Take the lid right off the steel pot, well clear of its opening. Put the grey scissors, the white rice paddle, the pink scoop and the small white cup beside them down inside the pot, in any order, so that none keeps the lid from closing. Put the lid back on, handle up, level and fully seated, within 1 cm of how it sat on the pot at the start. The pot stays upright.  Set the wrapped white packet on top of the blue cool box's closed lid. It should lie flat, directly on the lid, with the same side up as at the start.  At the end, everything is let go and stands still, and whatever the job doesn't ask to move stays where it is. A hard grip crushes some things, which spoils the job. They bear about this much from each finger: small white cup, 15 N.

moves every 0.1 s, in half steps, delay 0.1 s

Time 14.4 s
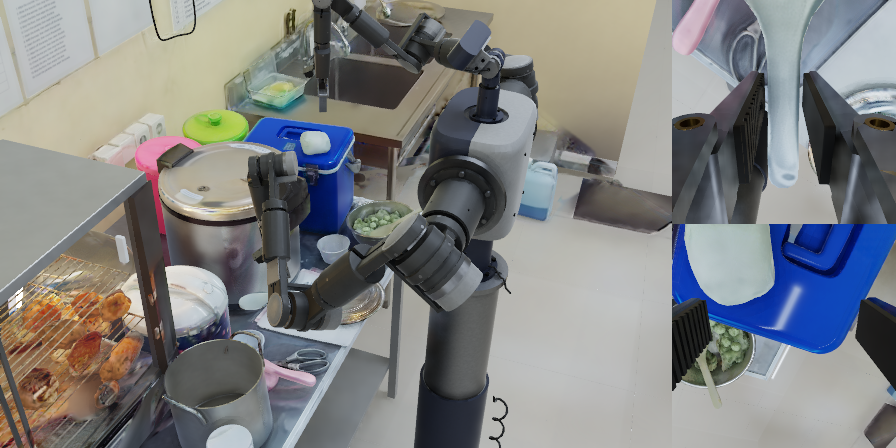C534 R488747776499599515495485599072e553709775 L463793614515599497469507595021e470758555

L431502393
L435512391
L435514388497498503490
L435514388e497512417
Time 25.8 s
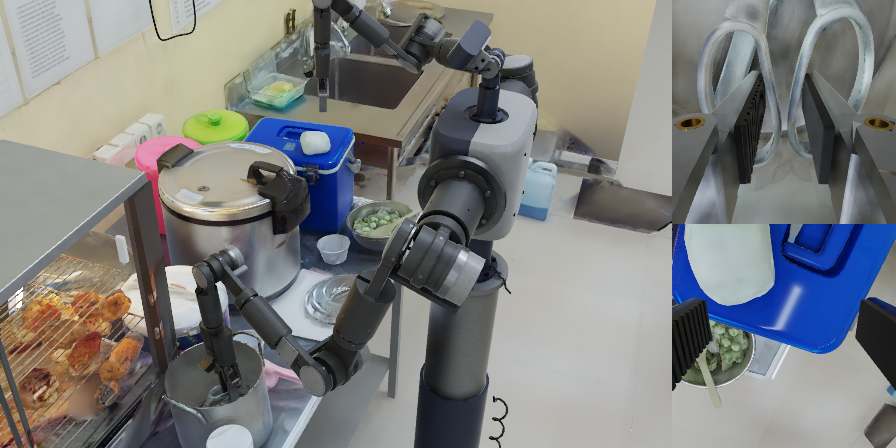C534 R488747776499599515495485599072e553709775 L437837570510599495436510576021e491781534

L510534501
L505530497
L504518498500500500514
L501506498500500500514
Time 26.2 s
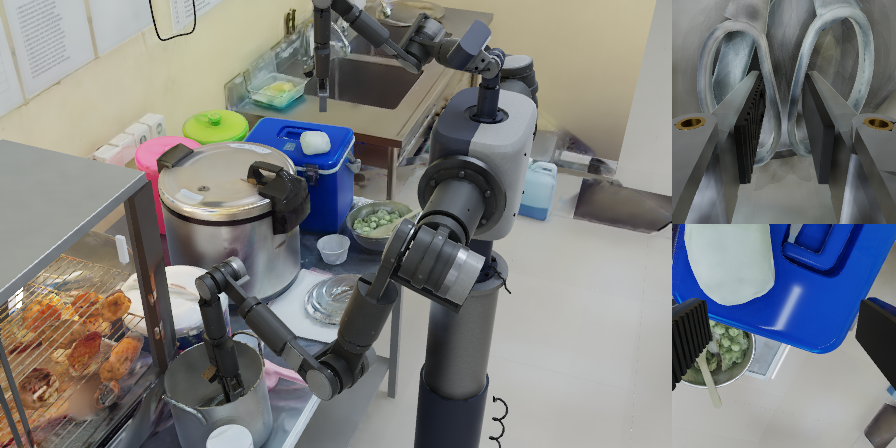C534 R488747776499599515495485599072e553709775 L438842571510599496435510576021e494782534

L500500500500500500513
L500500500500500500505
hold
hold
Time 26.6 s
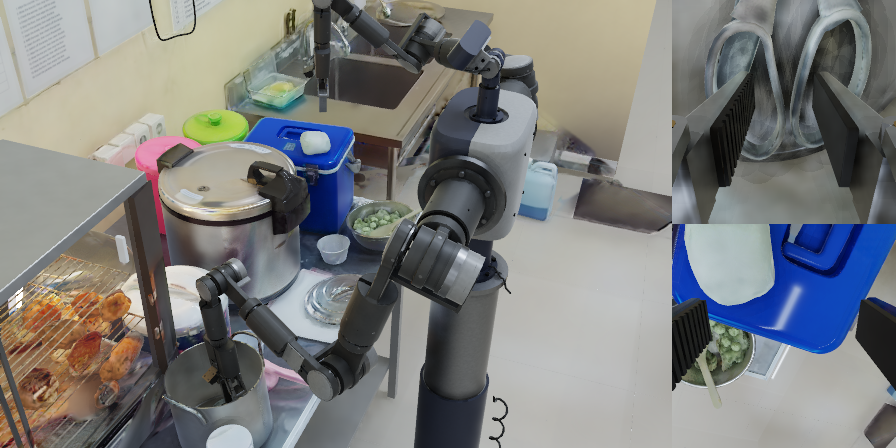C534 R488747776499599515495485599072e553709775 L438843571510599496435510576032e494783534

L496470502
L495440503
L489410507
L485390508
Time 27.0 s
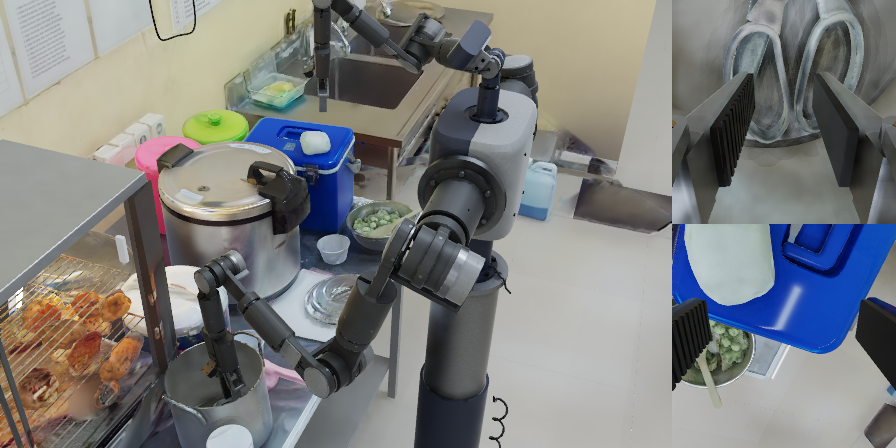C534 R488747776499599515495485599072e553709775 L438832570511599494436512576033e490780536

L481380510
L480378512
L483382520
L487384525
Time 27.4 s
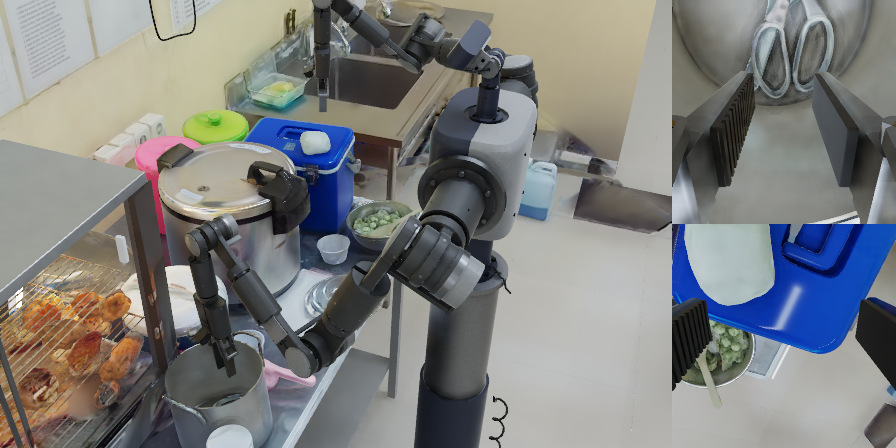C534 R488747776499599515495485599072e553709775 L435811572511599494436512576033e482773542

L500420547502530501490
L511458564502558501490
L522484576500566500493
L527496583498568499500
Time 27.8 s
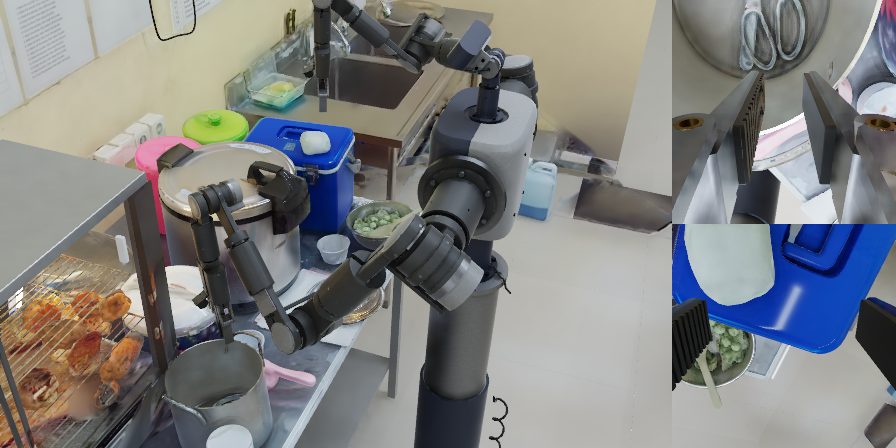C534 R488747776499599515495485599072e553709775 L437796584509599492465511593021e475765551

L527508583498570499500
L527514580500570500500
L526524574498568499500
L524532575498568499500
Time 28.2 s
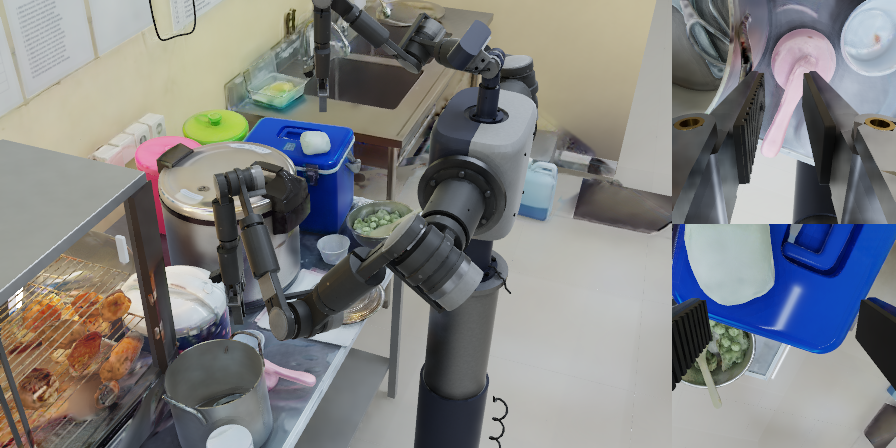C534 R488747776499599515495485599072e553709775 L443800601505599488517511598021e473761555

L521548572497568500500e483482504
L519560571500566500500e485482503
L516570563498568499500
L515578560497568500500
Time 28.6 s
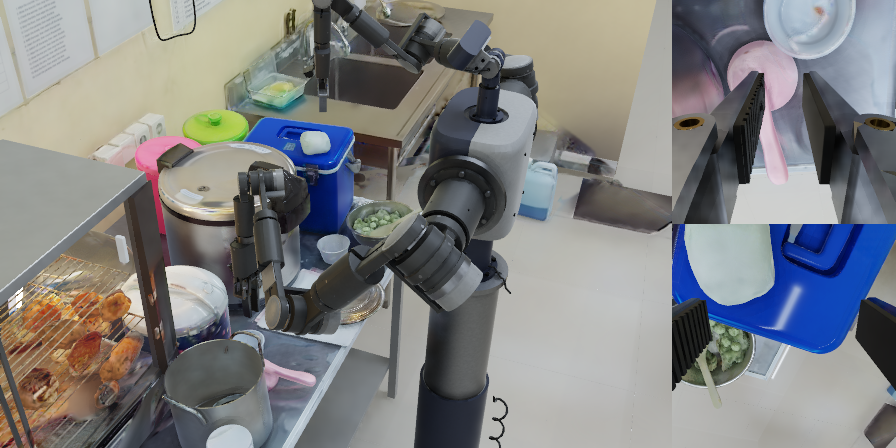C534 R488747776499599515495485599072e553709775 L447810616500599488560510579021e471758558

L513574556497560500500
L513568550497554500500
L510548537500540500500
L509534526500528500500e520512517
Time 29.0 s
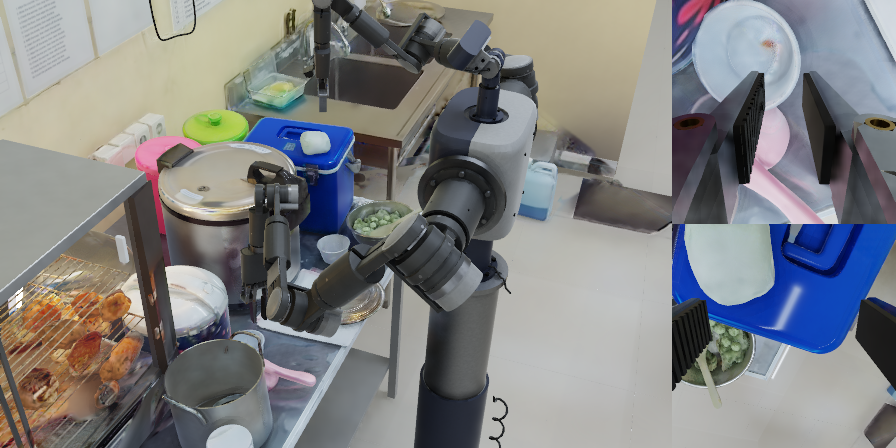C534 R488747776499599515495485599072e553709775 L449826629495599489590510543021e472757561

L504518511500514500500e518512513
L509508505
hold
hold
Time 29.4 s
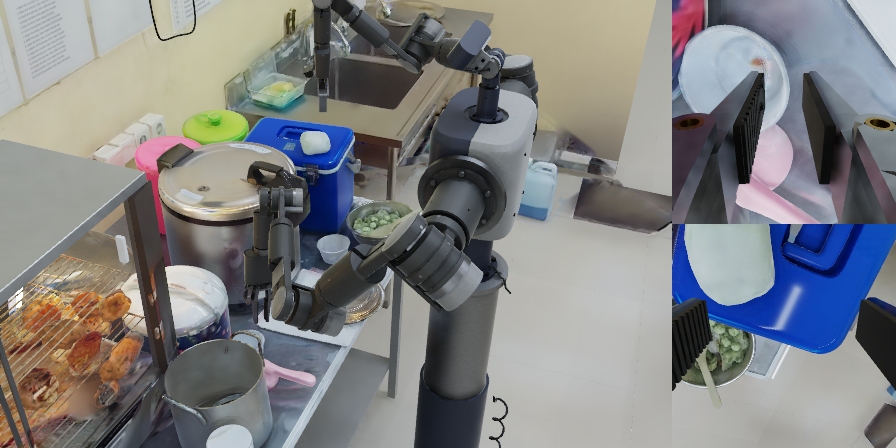C534 R488747776499599515495485599072e553709775 L450828630494599489592510537021e474759562

L505520491
L511540481
L508546478
L504546483498498499500e526530493
L502540488e528526500
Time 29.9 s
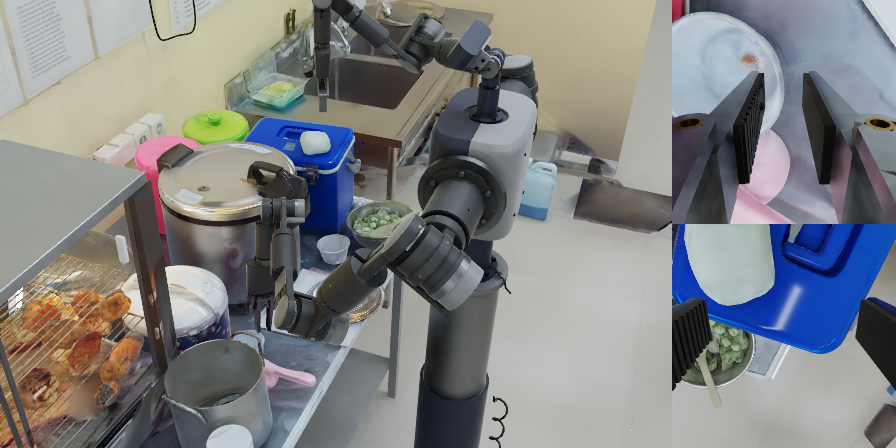C534 R488747776499599515495485599072e553709775 L450836627493599489592511537021e476763560

L508536496
L503530497
L501528496
L500516497500500500485
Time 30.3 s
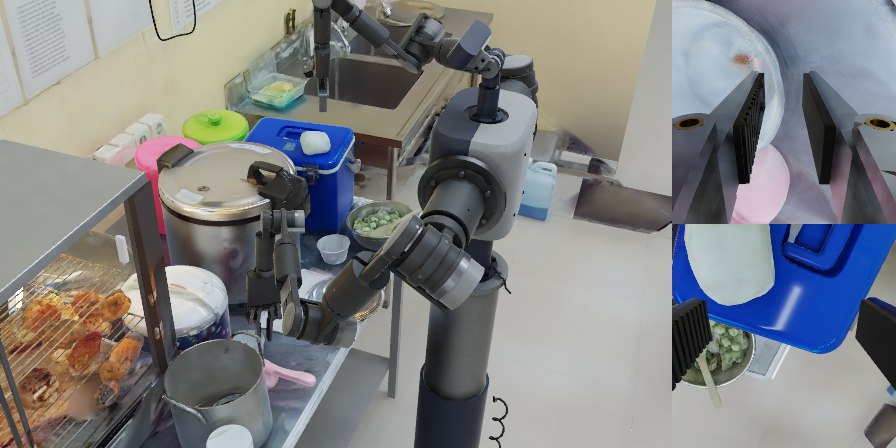C534 R488747776499599515495485599072e553709775 L451842627494599489592510538021e479766559

L500504497500500500485e509506505
L500500500500500500492e509504505
hold
hold
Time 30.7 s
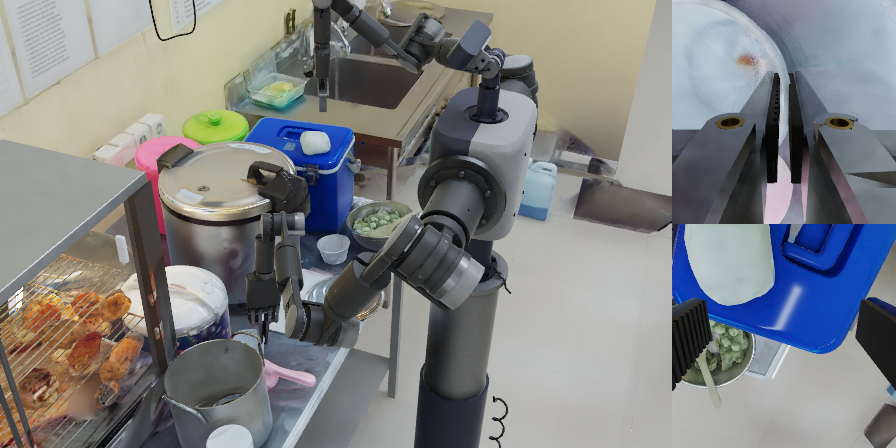C534 R488747776499599515495485599072e553709775 L450843626493599489592510538004e480767559

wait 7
L497478500
L496458502
L495428506499496502500
L495402509499490502500
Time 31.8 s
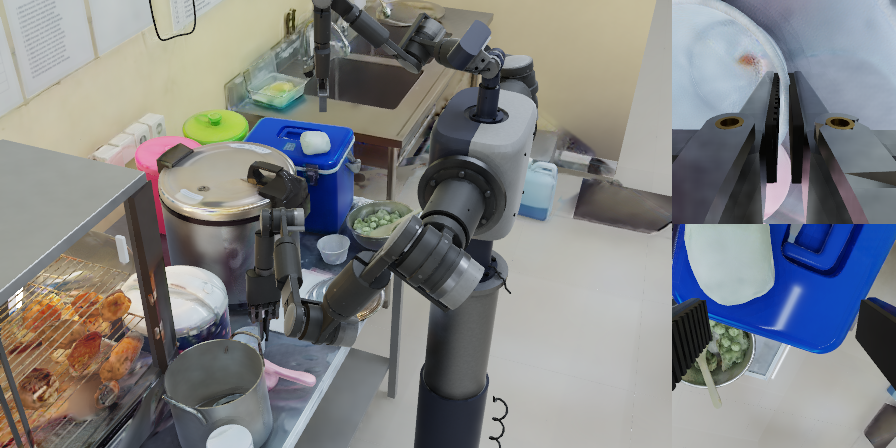C534 R488747776499599515495485599072e553709775 L451835625494599487592510539005e479765561

L507388516499476502500
L516380518497464503500
L519378518499460502500
L519378518500460503500
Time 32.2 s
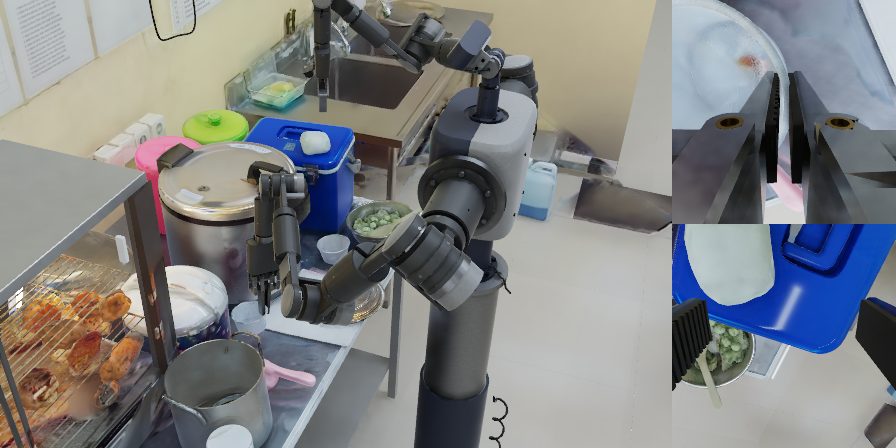C534 R488747776499599515495485599072e553709775 L454811627497598483579513560005e477758569

L509386486497456503500e481454526
L501394459497452503500e469460503
L475432421496462505500
L464468400497472503500
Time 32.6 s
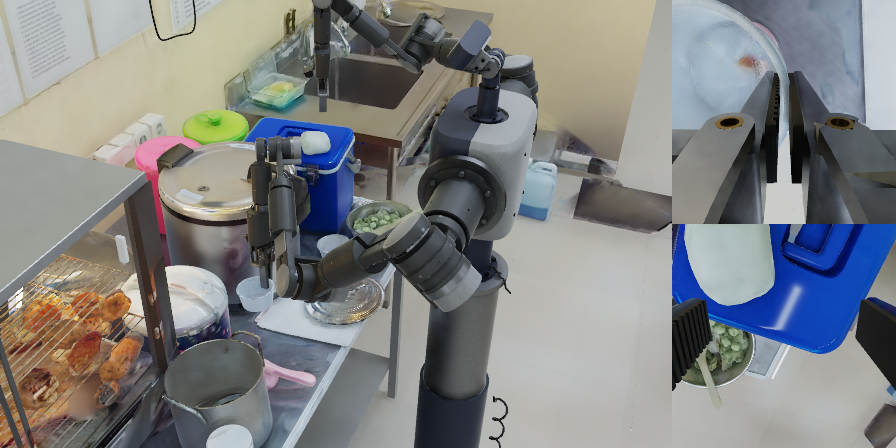C534 R488747776499599515495485599072e553709775 L455792621501598480557516580005e475752572

L460492389499474502500
L460504386499476502500e465522408
L460506383499476502500e464518402
L454504378496476502500
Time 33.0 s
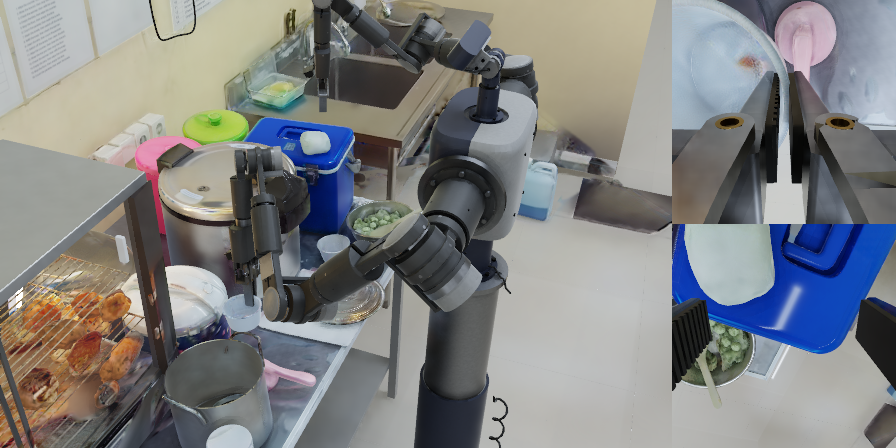C534 R488747776499599515495485599072e553709775 L446789595503598480539518590005e469756556

L457504380496474502500
L460504383497474503500
L464504394499478502500
L469504403497480500500
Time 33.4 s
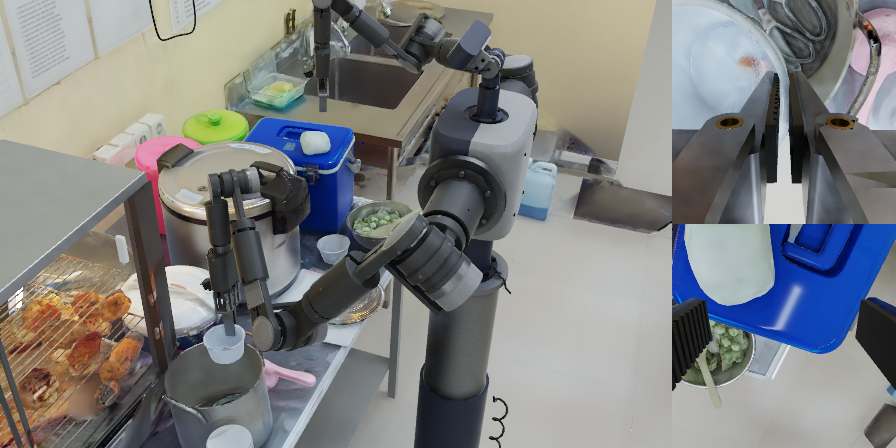C534 R488747776499599515495485599072e553709775 L439790574506598479524519595005e466759541

L478502430497484500500
L483502452499490502500
L491502477
L498500490e494496485
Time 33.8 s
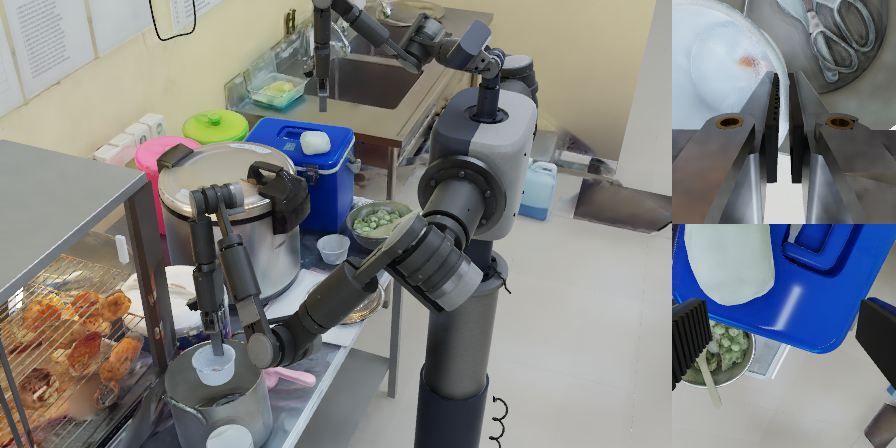C534 R488747776499599515495485599072e553709775 L434791560508597478514521597005e465760532

Le495496491
hold
hold
hold
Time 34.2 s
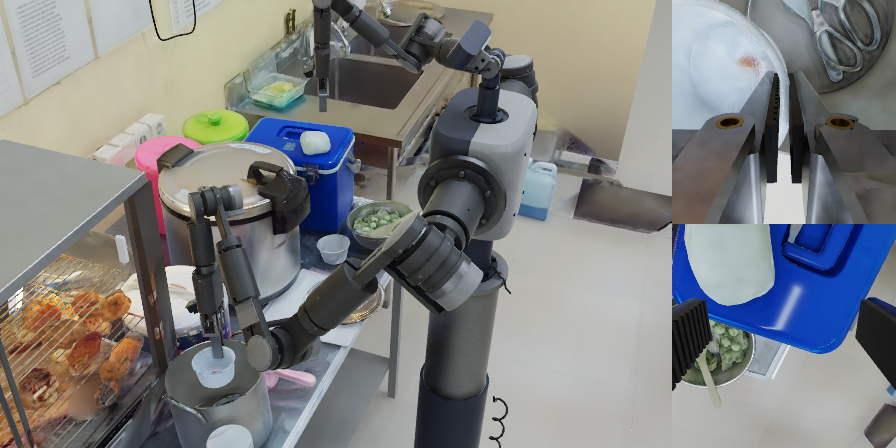C534 R488747776499599515495485599072e553709775 L435791560508597478514521597005e465760530

L503530500
L506560499
L511588493
L515606492
L517612489
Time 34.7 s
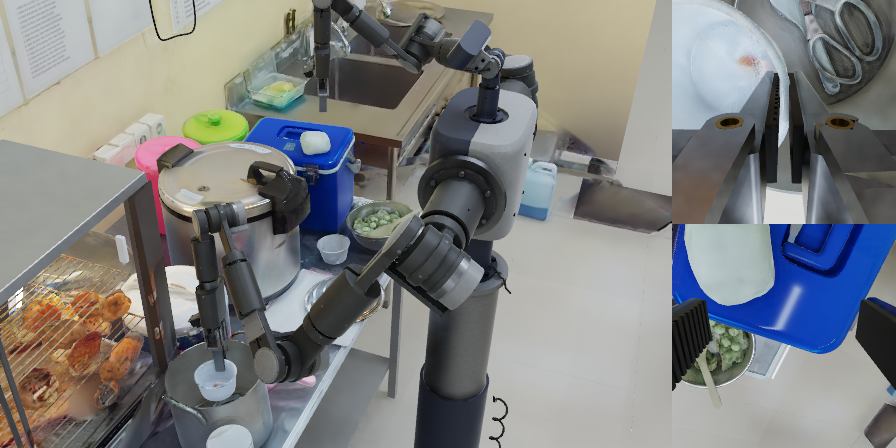C534 R488747776499599515495485599072e553709775 L435804560507598479514520597005e470765525

L517612489
L516602487
L515590489e544536488
L512568492e537528497
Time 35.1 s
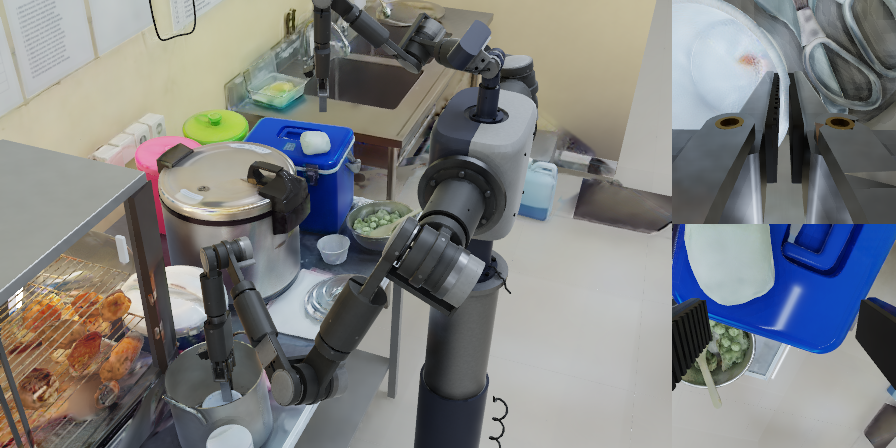C534 R488747776499599515495485599072e553709775 L437828558507597478514521597005e478773519

L514548499
L507536498
L505532497
L504520498500500500518
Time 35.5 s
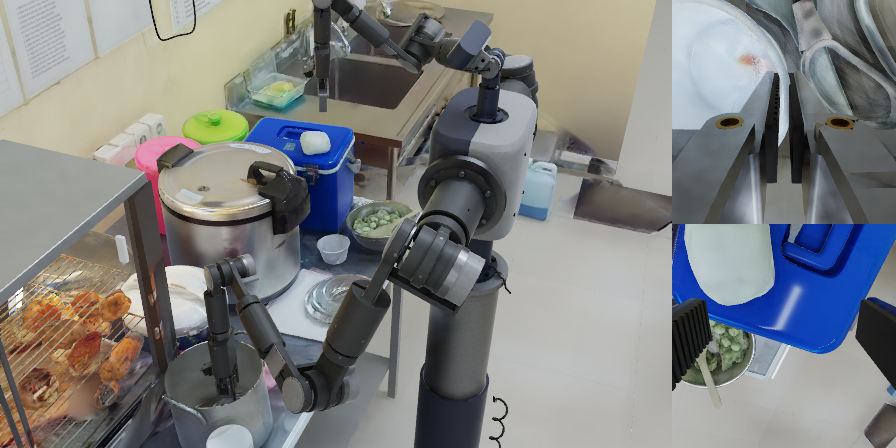C534 R488747776499599515495485599072e553709775 L439836558507597478514521597005e482776518

L503506500501500498518
L501500498500500500513
hold
hold
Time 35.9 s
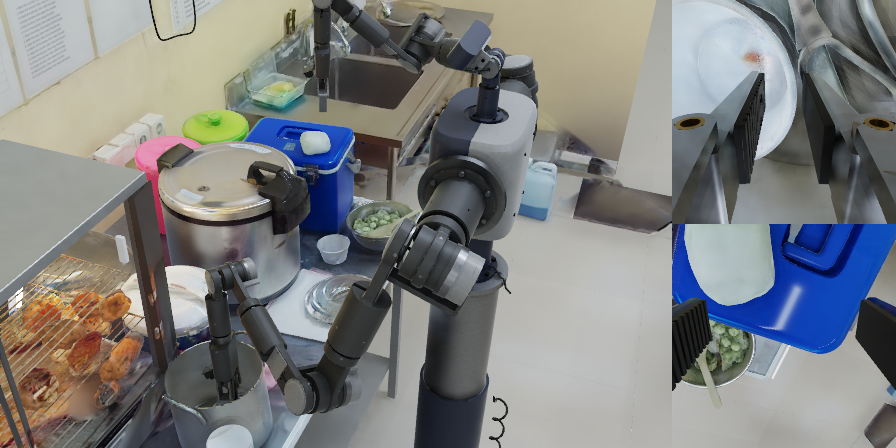C534 R488747776499599515495485599072e553709775 L439838558508597478514521597021e483776518

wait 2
L496468502
L493436502
L486404507
L484384507
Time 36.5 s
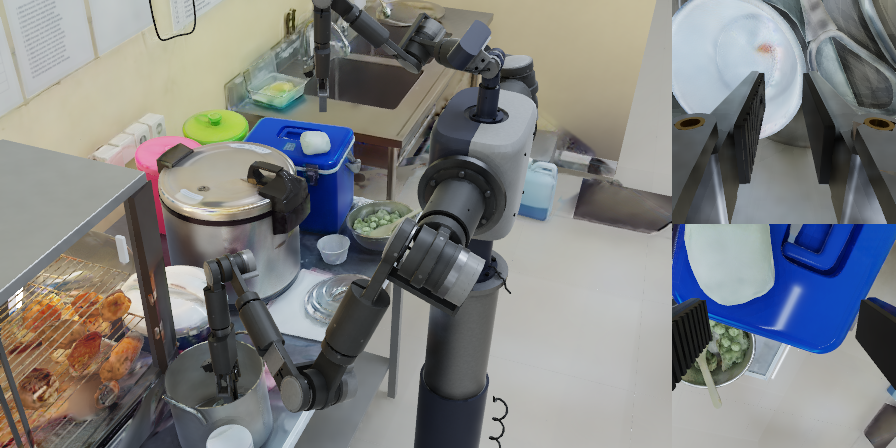C534 R488747776499599515495485599072e553709775 L439826557508597477514522597021e479774520

L480378512
L481376513e461462556
L500382531503502503526e472470571
L523396553505506504526
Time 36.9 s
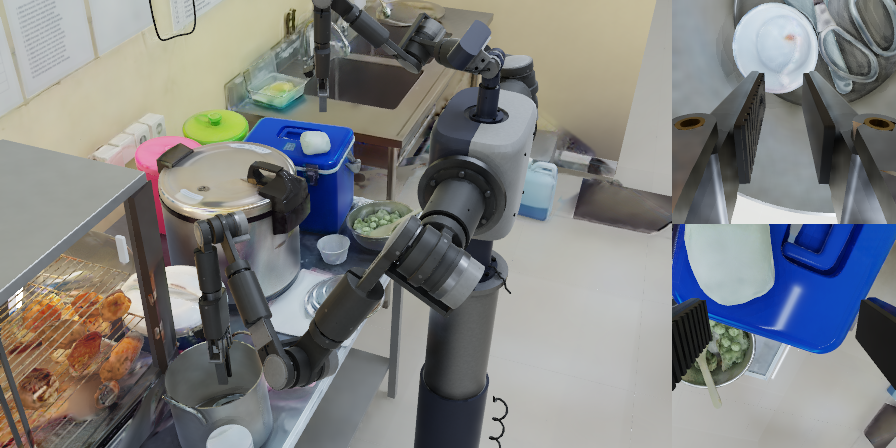C534 R488747776499599515495485599072e553709775 L437804559508597477514522597025e473768528

L553444573505514504519
L577486588503518505500
L590510591500518503500
L595518595500518500500
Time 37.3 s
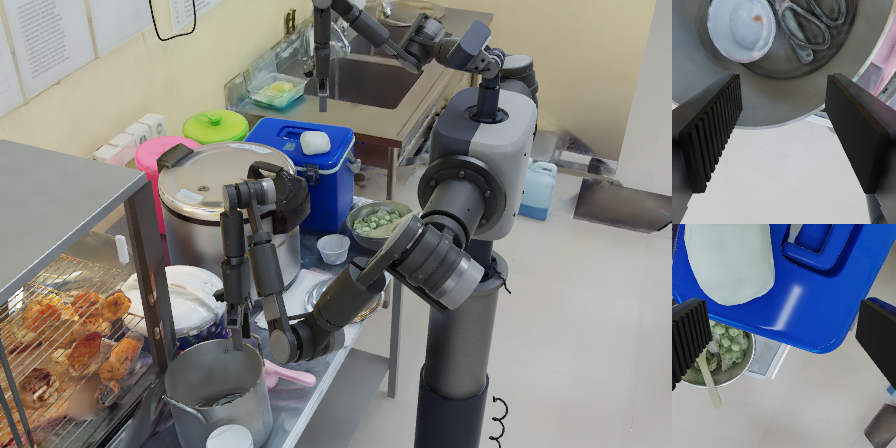C534 R488747776499599515495485599072e553709775 L448794573502597478521521595046e477768546

L598524595500518500500
L595526592499518502500
L556562570505514507500
L519596549511512509500
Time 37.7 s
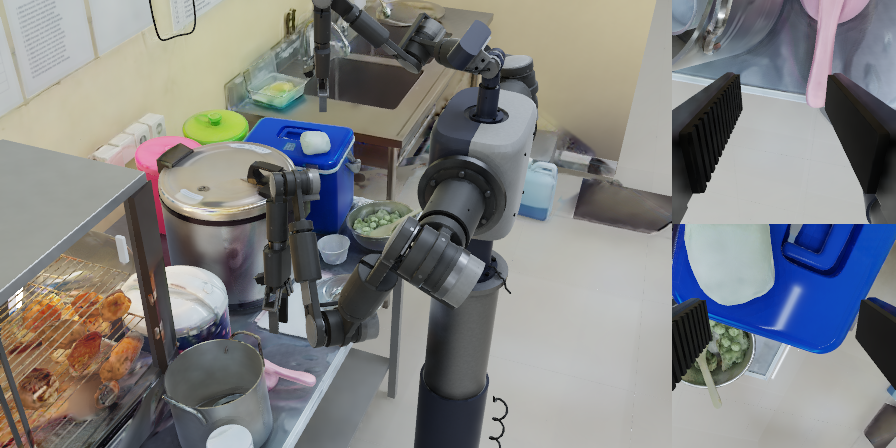C534 R488747776499599515495485599072e553709775 L466800592497597478533522592046e492774560

L493608515508506506500
L478604498505502504500
L483584486502500504500e498520433
L492562485e498514449
